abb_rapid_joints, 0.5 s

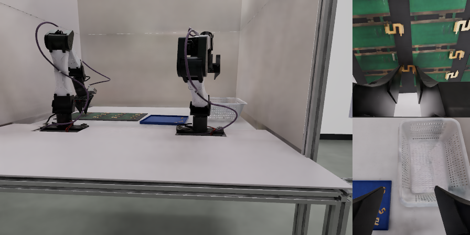R joints -11 34 47 -38 -6 -2, 233 -332 236, 90 -7 -43, -8 -100 0, 94. L joints 15 89 52 -32 8 18, 292 372 35, 37 -4 -93, -7 -100 1, 27. Camera -890 -273 226, 98 8 -18, 8 -100 0
T_ROB_R: MoveAbsJ [-10.6,34.1,47.2,-38.2,-5.5,-2.2], vmax, fine, tool0;
T_ROB_R: g_MoveTo 94.3;
T_ROB_L: MoveAbsJ [14.9,88.9,51.5,-32.0,7.7,17.5], vmax, fine, tool0;
T_ROB_L: g_MoveTo 26.8;

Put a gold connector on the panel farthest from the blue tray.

T_ROB_R: g_MoveTo 94.0;
T_ROB_L: MoveAbsJ [17.2,90.4,54.3,-30.5,7.6,16.7], vmax, fine, tool0;
T_ROB_L: g_MoveTo 20.0;
